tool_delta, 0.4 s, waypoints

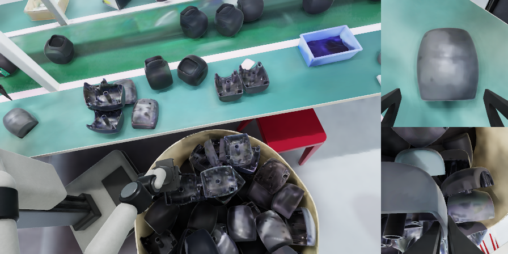R -116 751 135, 33 93 17, -14 -13 98, 6. L -852 670 411, 57 70 -43, -62 2 -79, 90. Camera 752, -9 92 39, 100 10 0

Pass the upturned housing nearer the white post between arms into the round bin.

R500500500500500500494 L499505498498499499499
